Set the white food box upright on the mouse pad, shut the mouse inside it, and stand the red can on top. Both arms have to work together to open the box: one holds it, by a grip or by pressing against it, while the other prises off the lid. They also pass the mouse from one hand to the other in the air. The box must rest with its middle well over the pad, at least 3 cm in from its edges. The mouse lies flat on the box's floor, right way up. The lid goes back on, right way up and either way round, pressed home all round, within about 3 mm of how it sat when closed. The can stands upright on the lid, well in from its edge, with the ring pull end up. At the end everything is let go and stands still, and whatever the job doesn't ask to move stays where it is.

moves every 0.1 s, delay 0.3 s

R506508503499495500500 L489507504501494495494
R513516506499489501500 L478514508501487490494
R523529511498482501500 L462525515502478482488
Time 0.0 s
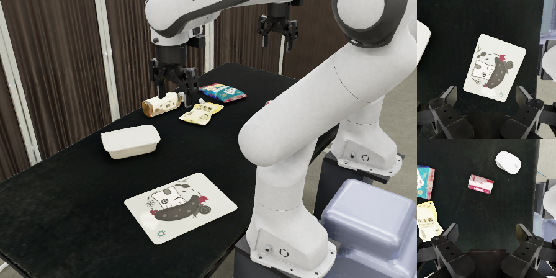C531 R558621594503600498576496435085e647534519 L478621494502600498577497437085e568535421

R531539515497476502500 L448535520502471476492
R534546516497473502500 L438542524501468473486
R535548516497471503500 L432546527501466471491
R534549516498471503500 L431547529500466470486
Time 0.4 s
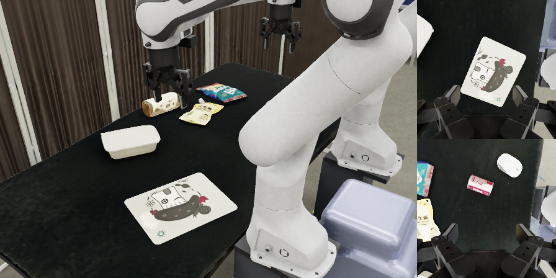C531 R561625595503600496582495443085e647534520 L474623495511599501584492446074e561532426

R533549516498470503500 L432546529500466470492
R533549516498470502500 L433544528500466470486
R534548516498470502500 L433542528501467470491
R534548517497470502500 L434541527501467470485
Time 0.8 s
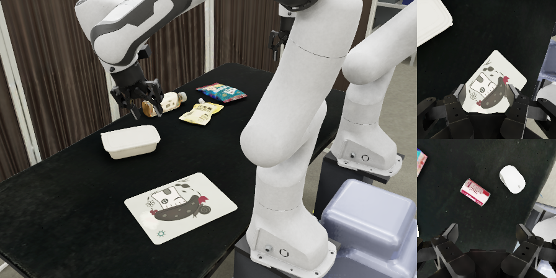C531 R572637600502600493594496467085e649534523 L457634502534593513592469476057e535527444

R535549518497470502500 L433541527502467470491
R535548518497471501500 L433541527502467470486
R534548517498472501500 L433541526502468470492
R530546515498476500500 L438541525502471472490
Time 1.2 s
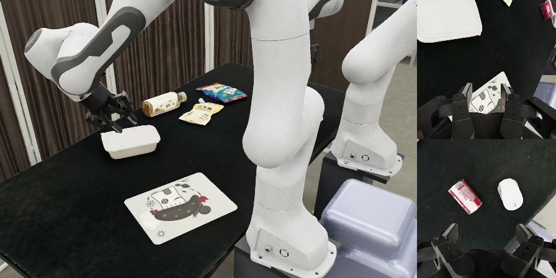C531 R580648604501600490600498493085e649533527 L442644508550582528585447503042e510533458

R526543513499479500500 L442541523503473474500
R522540511499482499500 L450539521503477478500
R518537509499485499500 L457537520503480480500
R513531506499488499500 L467528516502486485500
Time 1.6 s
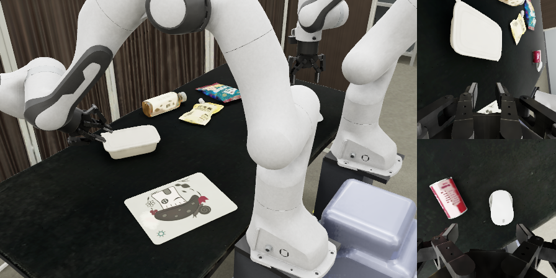C531 R591661609501599487598501522085e643530536 L423657515557564551559425529026e486551465

R510525505500490499500 L475521513502489488500
R506517504500493499500 L484510510502494492500
R503511503500496499500 L490503507502497495500
R502507503 L494498505502498496500
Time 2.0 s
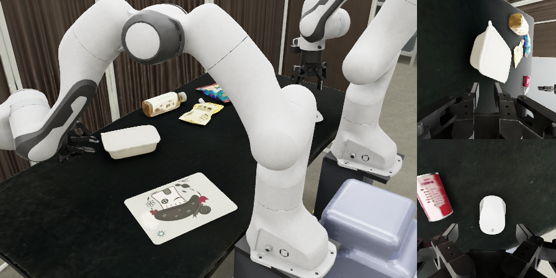C531 R596670611503599486594502534085e637528544 L412668519556554563539416538024e474565465

R501505503 L496497505502498497500
R500504503 L497497504502499497500
R500504503 L498498503502499497500
R500504503 L498500502
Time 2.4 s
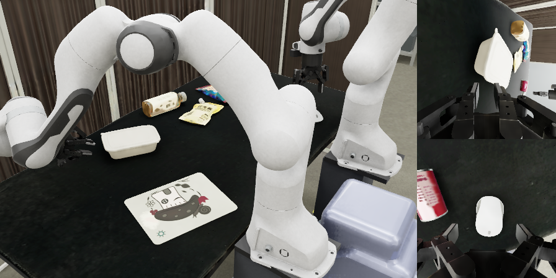C531 R597672611504599486593502537085e634528546 L409670520556552565535415539024e471570465

R501503502 L498501501
R501502501
hold
hold
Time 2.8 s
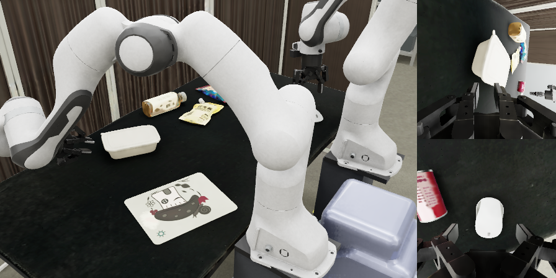C531 R597673611504599486592502538085e633528547 L408670521556550566533413538024e471571465

hold
hold
hold
hold
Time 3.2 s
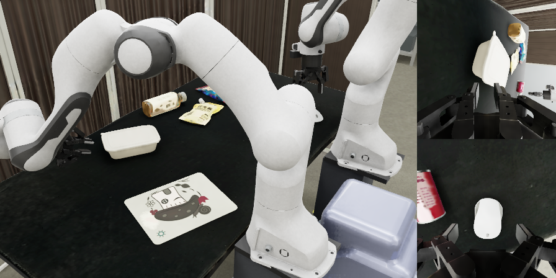C531 R597674612505599486592501539085e632528548 L408670521556549567532413537024e470572465

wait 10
R500509499500501501500 L504508502502500498500
R501519498500502501500 L507516505506500495500
R502532496500503500500 L510526509510499492500
R505543494500504499500 L511535511514499490500
R507545495499503497500 L510535513514499491500
R510544496499502495500 L508531513512500493500
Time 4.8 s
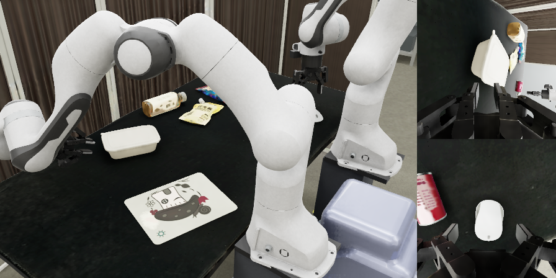C531 R597674612503599487593502538085e632528548 L409670521557548567531412537024e470572465

R511536499500500494500 L506520515509500497500
R510528501501499494500 L505510517506500499500
R508519502501499495500 L505502517504500501500
R505512503500499496500 L505500516503500502500
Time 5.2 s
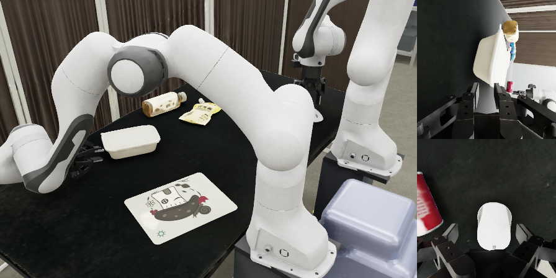C531 R596685610499599486594506533085e620528558 L415680525561534572519406528024e466581464

R502507503500499497500 L505501514502500502500
R501505503 L506502513
R500504502500499498477 L505503510
R500504501500499498477 L503503507
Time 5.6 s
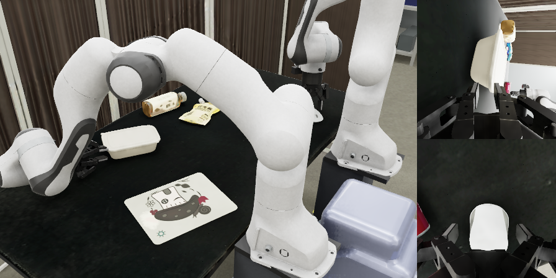C531 R598690610502599486595503532085e610530562 L417681529562530573518405524024e465583464

R501504501500499498460 L501503504500499503500
R502504501500499498460 L500503503500499503500
R502502501500499499460 L499503502500499503491
R500500500500500500500 L500500500500500500500
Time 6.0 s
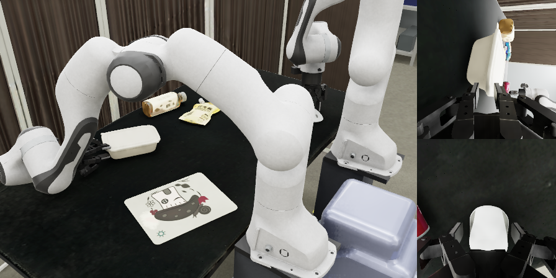C531 R598690610502599486594502533066e609530562 L418681532562529572517404524024e465583465

L500500500500500500504
L500502499500500500509
R500500500500500500514 L501503499499500500506
L500502499
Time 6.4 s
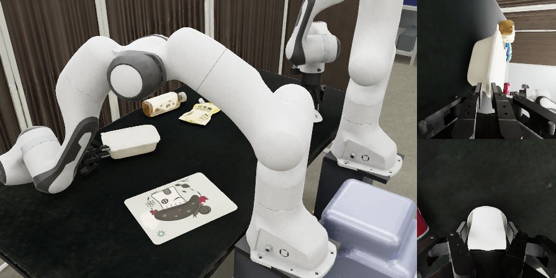C531 R598690610503599486594502533057e608530563 L418681532562530573518405524016e465583465

hold
R500500500500500500494
R499500500500500500486
R499499500500500500489
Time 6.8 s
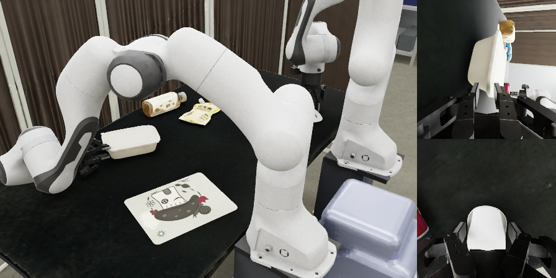C531 R598690610503599486594502533063e608530563 L418682532561530573518405524023e465583465

hold
hold
hold
L501502500
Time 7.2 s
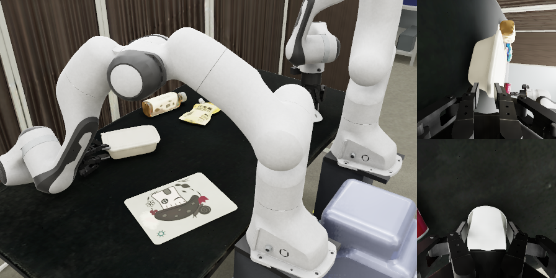C531 R598690610503599486594502533057e608530563 L418682532561530573518405524023e465583465

L502503501500500501500
L502503500
L502502500
hold
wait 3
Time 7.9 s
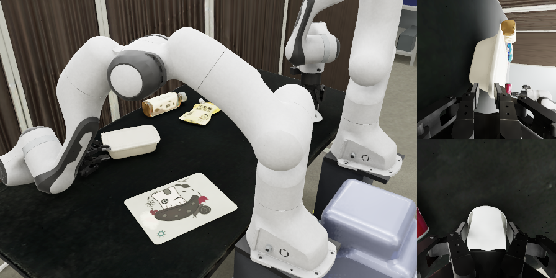C531 R598690610503599486594502533057e608530563 L418682532561531573518405525023e466583466

hold
hold
hold
L499500500500500500479
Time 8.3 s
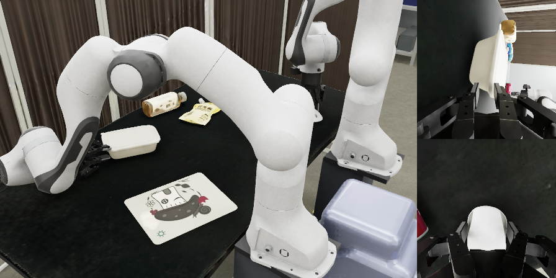C531 R598690610503599486594502533057e608530563 L418683532561531573519405524023e466583466

L499500500500500500479
L499501500500500500480
L500505500499500500489
L501508499499500500493
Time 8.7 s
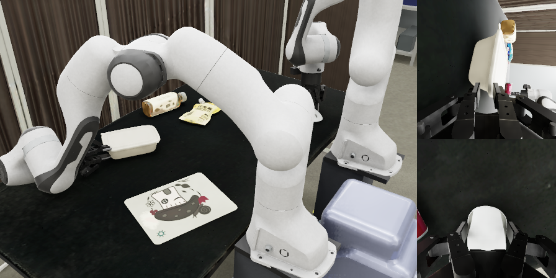C531 R598690610503599486594501533057e608530563 L418682532561531573519405524015e466582466

L501507499499500500493
L501507499499500500493
L501507499
L501507500
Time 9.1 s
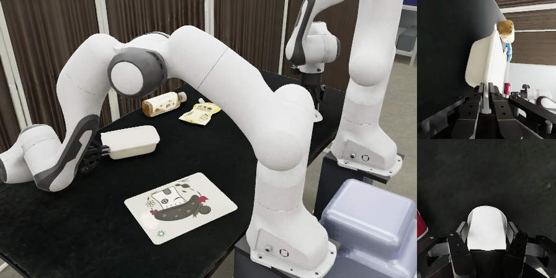C531 R598690610503599486594502533057e608530563 L418681532561531573520405524007e466582465

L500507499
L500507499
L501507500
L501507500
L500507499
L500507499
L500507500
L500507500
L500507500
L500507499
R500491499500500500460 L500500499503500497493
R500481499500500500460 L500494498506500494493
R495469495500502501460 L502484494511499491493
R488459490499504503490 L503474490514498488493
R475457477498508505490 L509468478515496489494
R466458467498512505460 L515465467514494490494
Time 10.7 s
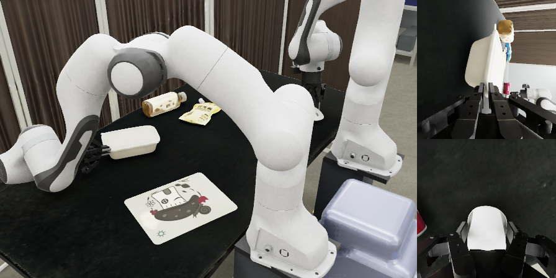C531 R599689610506599486594500534057e610530562 L418681532561530573519405523007e466582465

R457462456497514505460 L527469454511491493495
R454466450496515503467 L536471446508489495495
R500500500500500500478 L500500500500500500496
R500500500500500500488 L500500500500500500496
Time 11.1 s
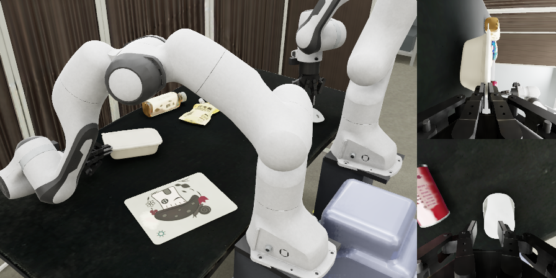C531 R593678605503598483596501527028e631528551 L422676526561515578508401513005e465582460

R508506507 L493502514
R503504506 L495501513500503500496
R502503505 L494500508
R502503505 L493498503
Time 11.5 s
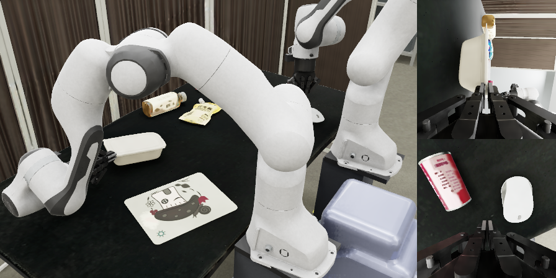C531 R587673598501598481598504521002e639529545 L426675518557513581506401511004e466576455

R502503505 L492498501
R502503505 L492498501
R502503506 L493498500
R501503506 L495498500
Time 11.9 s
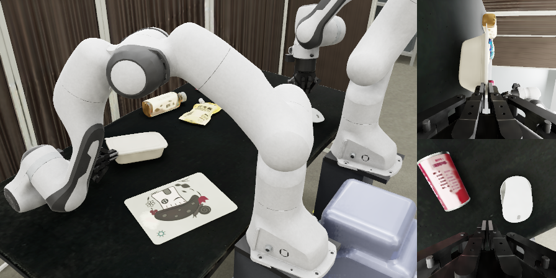C531 R587673598501598480598504521002e639529545 L427676520558513580507401511004e466577457

R500502505 L498498499
R499502504 L500498499
R499501502 L501498498
L501497498
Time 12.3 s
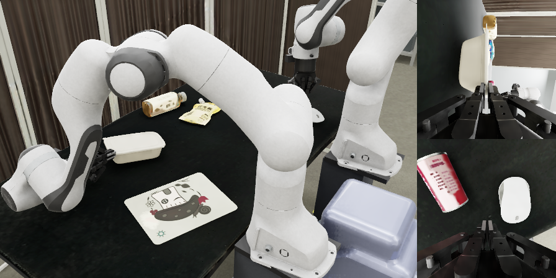C531 R588673599502598481598502522002e637529545 L425676521558513580507401512004e465578457

R498499499 L501497499
R498499499 L501497500
R498499499 L502498500
R499499499 L502498500
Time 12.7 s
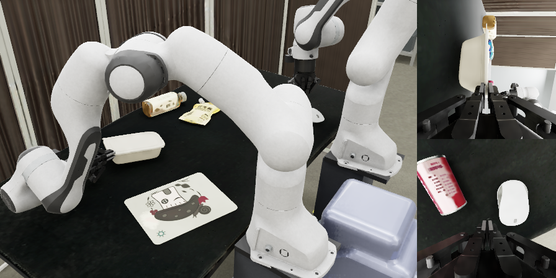C531 R588674600503598482597501523002e636528546 L425676520558512580506401511004e465579457

L502499500
hold
hold
hold
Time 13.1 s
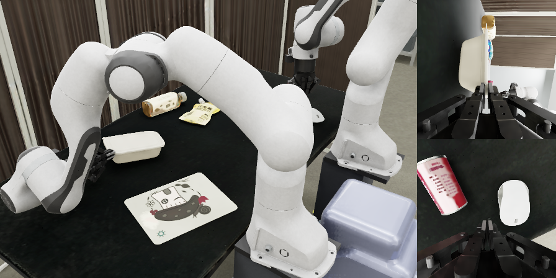C531 R588674600502598481598502522002e636528546 L425676520559512580506401511004e465579456

hold
R502500502500498501514 L506493493500499501496
R505500505501497501511 L511487486500497501496
R509501510501495501528 L520481473500495501496
R513502515502493500518 L529476462501492501496
R517504518502492500536 L540480449501490502496
R519505520503491499527 L548484441501488502496
